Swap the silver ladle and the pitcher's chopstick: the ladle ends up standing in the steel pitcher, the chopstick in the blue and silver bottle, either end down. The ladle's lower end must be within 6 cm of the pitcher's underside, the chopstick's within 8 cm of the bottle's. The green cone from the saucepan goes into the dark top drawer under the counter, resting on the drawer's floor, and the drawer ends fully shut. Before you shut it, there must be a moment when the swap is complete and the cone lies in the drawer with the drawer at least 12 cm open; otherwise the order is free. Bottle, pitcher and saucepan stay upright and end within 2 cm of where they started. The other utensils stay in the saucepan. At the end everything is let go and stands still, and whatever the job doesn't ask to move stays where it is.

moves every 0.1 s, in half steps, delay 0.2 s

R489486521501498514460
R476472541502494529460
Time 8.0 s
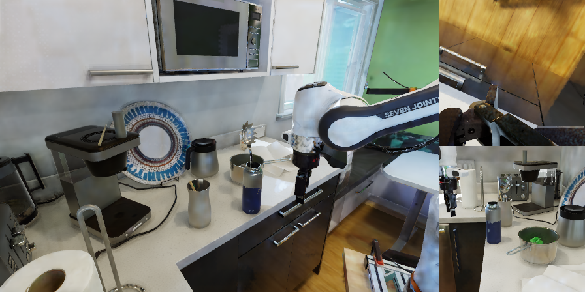C522 R562603387508600506449509414087e651509314

R467458558502492542460
R465450562501490550471
R464444561500488553480
R462442559500486553490
R459444555500486553500
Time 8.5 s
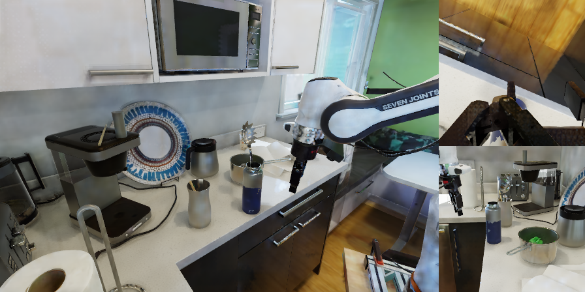C522 R557598397489599508450502413050e653510315

R457444553500486553500
R456444554500486553500
R454442555500486553500
R454440558500484553500
R452438559501484554500
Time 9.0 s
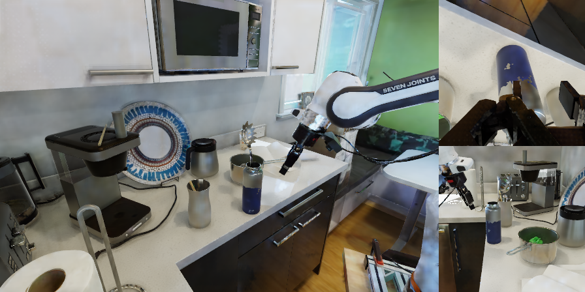C522 R551590410458590508457488410044e660511319

R452436562501486554500
R453436564501486554500
R453434564503486553500
R453434564503484553500
R465448542502488539500
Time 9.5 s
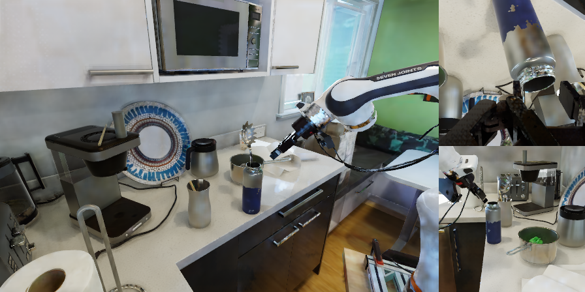C522 R543581422431572506469478408044e666514331

R475462524501490527500
R485472509501494514500
R490478503500496510500
R492480503500496507500
R492482503500496507500
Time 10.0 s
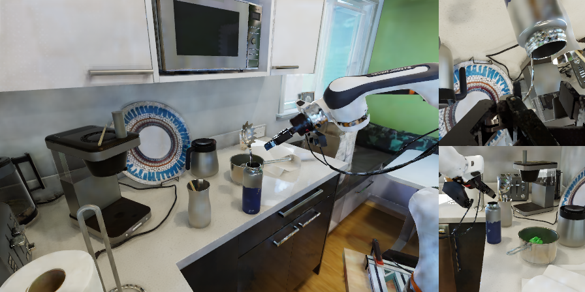C522 R539576428419559503477473406044e671518342

R492486503502498506500
R497492502
R498496501
hold
hold
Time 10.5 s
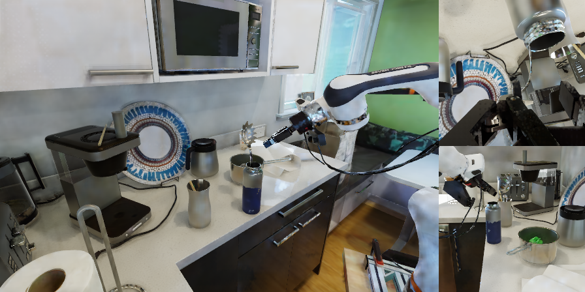C522 R538574429418557502479473406044e671519343

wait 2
R477522500
R459538499
R446552499
R459548499
R464546500
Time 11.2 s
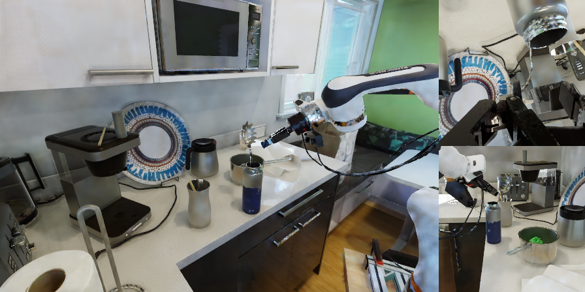C522 R535575429416555502480473406044e671519345

R474540502501500494500
R477536503
R478532504
R481526505
R483522508
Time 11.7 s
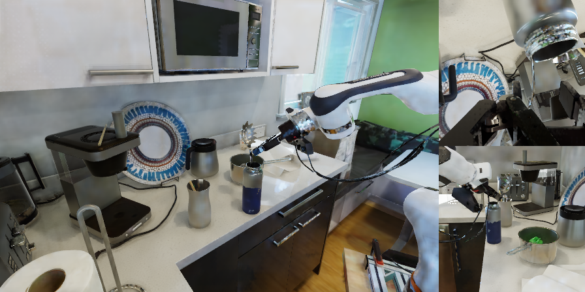C522 R528581428417556501480473406044e666519352

R486518508
R486516508
R486516508
R489512509
R493510510
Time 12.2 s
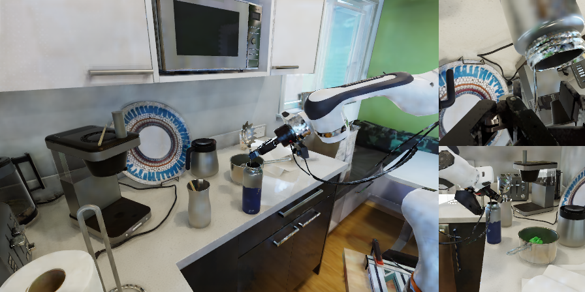C522 R525585428417556501480472406044e664519355

R497506510
R500502510
R500502510
R502502509
R500502507
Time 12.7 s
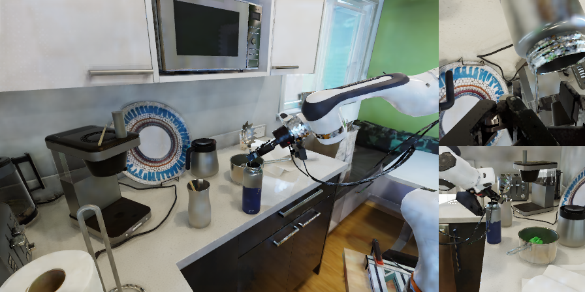C522 R524586428417556501480472406044e663519357

R501502504
hold
hold
hold
hold
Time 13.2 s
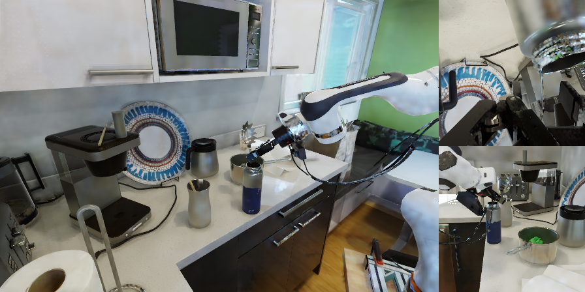C522 R524586429418557502479474406044e662518356

hold
hold
R500498497500498503460
R500498497500498503460
R500498497498498501460
R500498497498500501468
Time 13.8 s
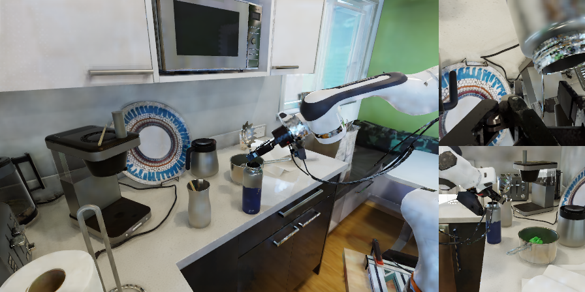C522 R524586429418557502479474406036e661518356

R500498497498500501478
R500498497498500501488
R500498497498498501494
R500498497498498501494
R500498497498498501494
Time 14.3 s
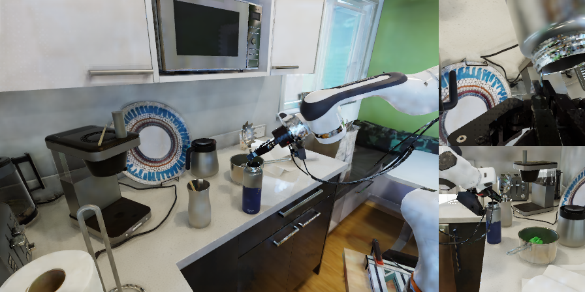C522 R524586429418557502479474406006e661518356

hold
hold
hold
hold
R500464490514500502494
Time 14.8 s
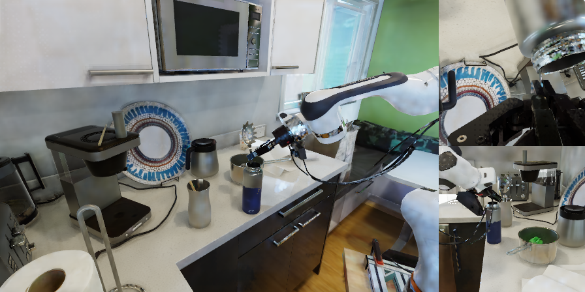C522 R524586429417556501480473406005e662518357

R503428480525500503494
R506398472535502503494
R512386466541502504494
R514388466537504502494
R516390468532504503494
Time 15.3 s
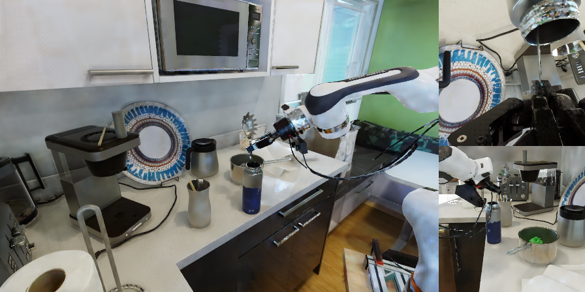C522 R523575427416554505483482403005e664518352

R513384475523504500494
R511376481516504501494
R509370488508502497494
R506364495
R499374498501500494494
